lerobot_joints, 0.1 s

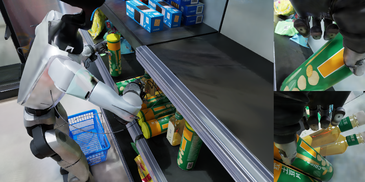R joints -89 -48 93 -1 -94 -5 7, 290 43 96, 67 -5 -74, 7 -99 14, 62, tips -12 -55 142, -11 -143 140, 8 -81 91, 21 -85 88, 33 -90 77. L joints 4 40 -7 -5 -19 -5 51, 198 350 174, 67 -31 -68, 46 89 5, 58, tips -44 79 113, -35 159 109, -15 99 72, 1 101 74, 16 98 65. Camera 59 -638 710, 21 75 -63, 96 -27 0
{"right_j1.pos": -88.8, "right_j2.pos": -48.4, "right_j3.pos": 92.7, "right_j4.pos": -0.9, "right_j5.pos": -93.9, "right_j6.pos": -5.5, "right_j7.pos": 6.9, "right_grip.pos": 95, "right_thumb_x.pos": -12.1, "right_thumb_y.pos": -55.2, "right_thumb_z.pos": 142.4, "right_index_x.pos": -11.2, "right_index_y.pos": -143.5, "right_index_z.pos": 139.7, "right_middle_x.pos": 7.8, "right_middle_y.pos": -81.2, "right_middle_z.pos": 90.9, "right_ring_x.pos": 20.5, "right_ring_y.pos": -84.6, "right_ring_z.pos": 88.0, "right_little_x.pos": 32.9, "right_little_y.pos": -89.5, "right_little_z.pos": 77.0, "left_j1.pos": 4.1, "left_j2.pos": 40.1, "left_j3.pos": -6.7, "left_j4.pos": -5.0, "left_j5.pos": -19.4, "left_j6.pos": -4.6, "left_j7.pos": 51.1, "left_grip.pos": 90, "left_thumb_x.pos": -43.6, "left_thumb_y.pos": 78.7, "left_thumb_z.pos": 112.6, "left_index_x.pos": -35.5, "left_index_y.pos": 158.5, "left_index_z.pos": 108.9, "left_middle_x.pos": -15.2, "left_middle_y.pos": 98.9, "left_middle_z.pos": 71.8, "left_ring_x.pos": 1.2, "left_ring_y.pos": 101.1, "left_ring_z.pos": 73.6, "left_little_x.pos": 15.6, "left_little_y.pos": 98.2, "left_little_z.pos": 65.3}

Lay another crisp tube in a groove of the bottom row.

{"right_j1.pos": -81.0, "right_j2.pos": -58.6, "right_j3.pos": 88.6, "right_j4.pos": -14.9, "right_j5.pos": -91.2, "right_j6.pos": 5.5, "right_j7.pos": 10.6, "right_grip.pos": 100, "right_thumb_x.pos": -11.9, "right_thumb_y.pos": -55.7, "right_thumb_z.pos": 142.5, "right_index_x.pos": -11.1, "right_index_y.pos": -143.1, "right_index_z.pos": 139.8, "right_middle_x.pos": 7.8, "right_middle_y.pos": -81.2, "right_middle_z.pos": 90.9, "right_ring_x.pos": 20.5, "right_ring_y.pos": -84.6, "right_ring_z.pos": 88.0, "right_little_x.pos": 32.9, "right_little_y.pos": -89.5, "right_little_z.pos": 77.0, "left_j1.pos": 11.1, "left_j2.pos": 42.6, "left_j3.pos": -12.2, "left_j4.pos": -21.3, "left_j5.pos": -4.8, "left_j6.pos": 0.6, "left_j7.pos": 60.1, "left_grip.pos": 62, "left_thumb_x.pos": -43.6, "left_thumb_y.pos": 78.7, "left_thumb_z.pos": 112.6, "left_index_x.pos": -35.5, "left_index_y.pos": 158.5, "left_index_z.pos": 108.9, "left_middle_x.pos": -15.2, "left_middle_y.pos": 98.9, "left_middle_z.pos": 71.8, "left_ring_x.pos": 1.2, "left_ring_y.pos": 101.1, "left_ring_z.pos": 73.6, "left_little_x.pos": 15.6, "left_little_y.pos": 98.2, "left_little_z.pos": 65.3}
